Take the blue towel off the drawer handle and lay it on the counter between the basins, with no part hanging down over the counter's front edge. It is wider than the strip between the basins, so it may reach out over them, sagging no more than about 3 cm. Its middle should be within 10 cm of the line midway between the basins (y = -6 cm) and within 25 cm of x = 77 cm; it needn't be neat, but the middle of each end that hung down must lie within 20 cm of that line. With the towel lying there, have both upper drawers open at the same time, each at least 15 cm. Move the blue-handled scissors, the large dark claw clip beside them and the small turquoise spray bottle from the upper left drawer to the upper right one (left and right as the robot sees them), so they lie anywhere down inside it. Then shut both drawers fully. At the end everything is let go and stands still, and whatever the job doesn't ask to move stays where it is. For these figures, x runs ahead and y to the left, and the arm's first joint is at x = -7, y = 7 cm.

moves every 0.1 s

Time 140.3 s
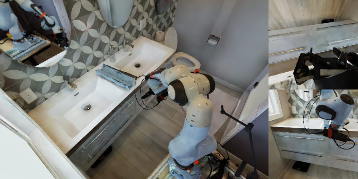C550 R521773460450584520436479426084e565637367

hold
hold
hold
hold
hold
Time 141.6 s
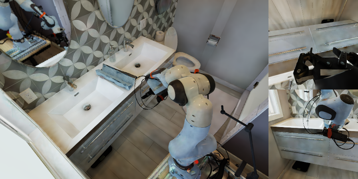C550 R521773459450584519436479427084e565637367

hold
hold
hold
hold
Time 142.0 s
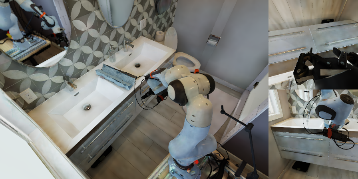C550 R521773459450584519436479427084e565637367

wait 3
R500500502
R500500502
done
